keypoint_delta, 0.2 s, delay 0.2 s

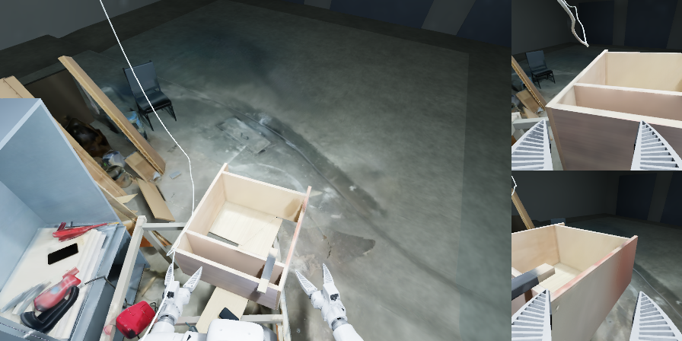R 266 1104 435, -21 37 91, 97 -1 23, 111. L -268 1147 454, 6 37 93, 100 3 -7, 119. Camera 1438, 2 74 67, 100 -3 0

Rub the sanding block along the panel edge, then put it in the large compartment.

R479464545490499487475493506
